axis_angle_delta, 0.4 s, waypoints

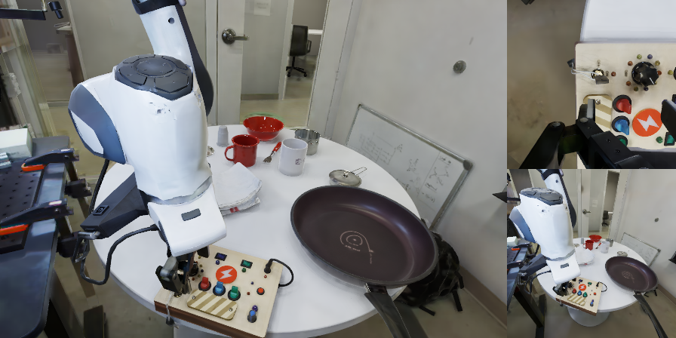R 395 -270 74, 11 12 -99, 67 73 16, 65. Camera 322 -597 474, 40 76 -51, 90 -42 7

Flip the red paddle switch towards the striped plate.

position: -0.5 -2.2 -1.6; rotation: 0.74 -0.67 0.06 6.8; gripper: 7.8
